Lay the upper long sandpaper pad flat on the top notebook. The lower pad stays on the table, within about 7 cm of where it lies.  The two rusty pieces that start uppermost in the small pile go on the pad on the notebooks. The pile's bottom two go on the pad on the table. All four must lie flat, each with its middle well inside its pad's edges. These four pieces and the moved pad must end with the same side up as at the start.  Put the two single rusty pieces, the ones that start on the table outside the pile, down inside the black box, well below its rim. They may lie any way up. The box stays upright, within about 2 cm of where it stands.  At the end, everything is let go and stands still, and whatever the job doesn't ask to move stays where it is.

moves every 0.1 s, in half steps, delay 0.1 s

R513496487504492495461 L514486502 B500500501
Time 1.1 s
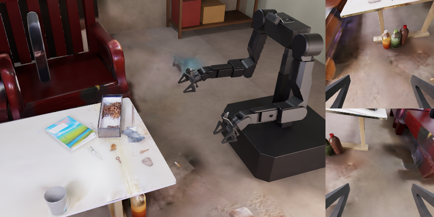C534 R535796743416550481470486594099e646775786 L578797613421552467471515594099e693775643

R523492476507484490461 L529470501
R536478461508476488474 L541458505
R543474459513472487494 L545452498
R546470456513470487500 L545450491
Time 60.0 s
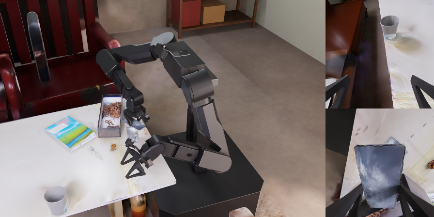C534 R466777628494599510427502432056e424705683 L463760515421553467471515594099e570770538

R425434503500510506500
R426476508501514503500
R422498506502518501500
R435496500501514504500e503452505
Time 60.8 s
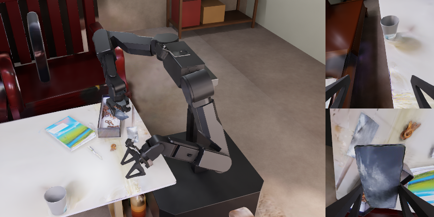C534 R442767628493599510419500441056e424682689 L463760515421553467471515594099e570770538

R434504508501512503500
R429504504502512501500
R412502507503518503500
R433504506503514505500
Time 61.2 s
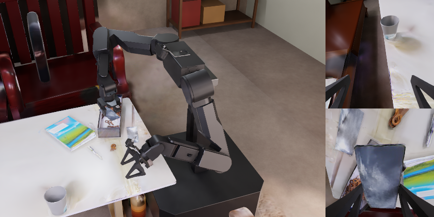C534 R430767629494599511415501447056e424680690 L463760515421553467471515594099e570770538

R435504506501512503500
R429504506500512500500
R408502506501518503500
R432502503501514503500
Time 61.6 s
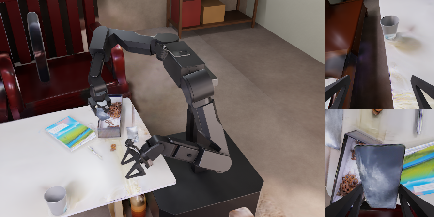C534 R418767630495599512412502453056e424679690 L463760515421553467471515594099e570770538

R435502500501512504500e497508491
R432502497501510503500
R416506498501516503500
R443512500502512501500
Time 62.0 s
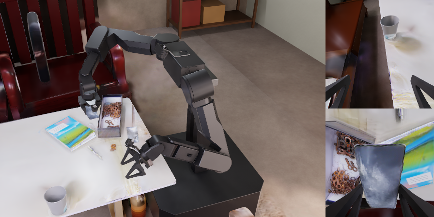C534 R405766631494599512409500459056e424679688 L463760515421553467471515594099e570770538

R443512500502512501500
R437512500501512498500
R418514501502516501500
R442514504502512501500
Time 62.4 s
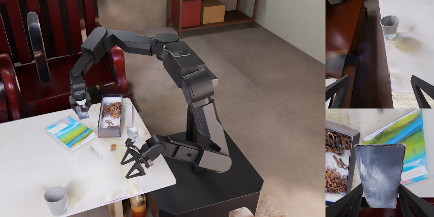C534 R393766631495599512406499466056e422679684 L463760515421553467471515594099e570770538

R446524504503514499500e492530472
R442534504501516496500e489540463
R434540502501518498500
R444544505502514501500
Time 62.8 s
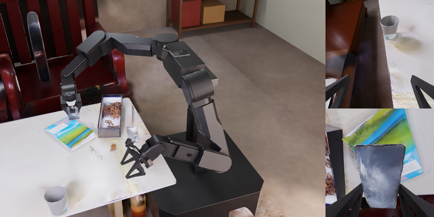C534 R382768631497599512403500474056e421683678 L463760515421553467471515594099e570770538

R452550505504510501500
R471566505504506499500
R482574503
R497576503
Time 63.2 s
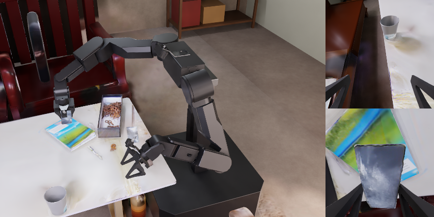C534 R375777632496599512403499477056e420689671 L463760515421553467471515594099e570770538

R501576503
R506574502503504497500
R506566500
R508556502
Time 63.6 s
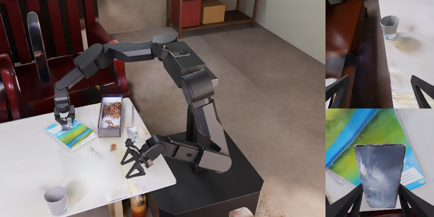C534 R374788631497599512402499479056e420695666 L463760515421553467471515594099e570770538

R505546504
R504540506
R507532504e502528492
R510532503e504526495
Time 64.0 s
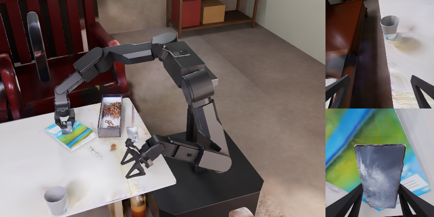C534 R374792632496599513402499479056e420699663 L463760515421553467471515594099e570770538

R511532497
R508532501
R509532499
R511534499
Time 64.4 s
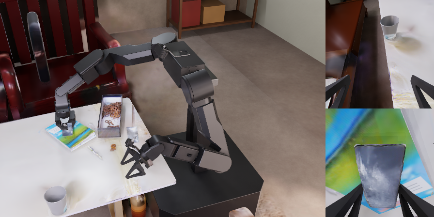C534 R374795632496599512402499480056e420701663 L463760515421553467471515594099e570770538

R512536502
R511530504
R510522503
R508518502
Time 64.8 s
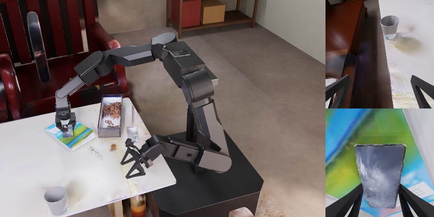C534 R374797631496599512402499480056e420703661 L463760515421553467471515594099e570770538

R508518501
R510518501
R510518501
R510516501
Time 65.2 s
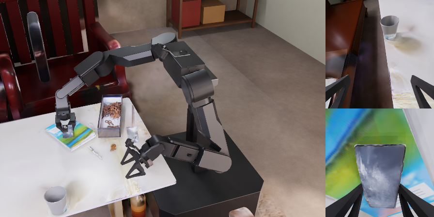C534 R374798631497599512402499480056e421703661 L463760515421553467471515594099e570770538

R504508501
R501504503
hold
hold
